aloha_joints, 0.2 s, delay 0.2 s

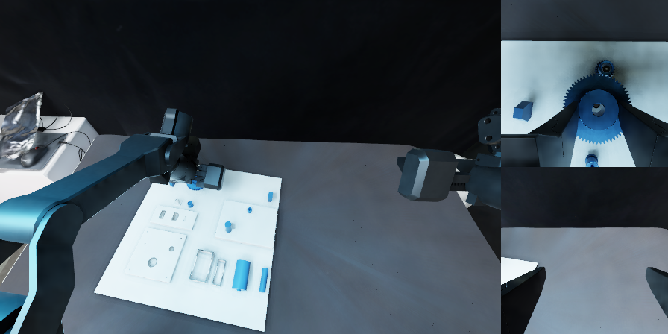R joints 0 68 75 -45 -1 1, 347 -247 302, 79 2 -62, 0 -100 -3, 86. L joints -8 117 85 -35 0 2, 469 187 60, 40 -6 -92, -16 -99 -1, 29. Camera 147 39 557, 59 -1 -81, 1 -100 2
[-0.133, 2.035, 1.491, -0.618, 0.007, 0.030, 0.33, -0.008, 1.193, 1.301, -0.779, -0.024, 0.019, 1.00]

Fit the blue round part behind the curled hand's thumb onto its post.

[-0.137, 2.043, 1.478, -0.595, -0.002, 0.004, 0.00, -0.008, 1.193, 1.301, -0.779, -0.024, 0.019, 1.00]
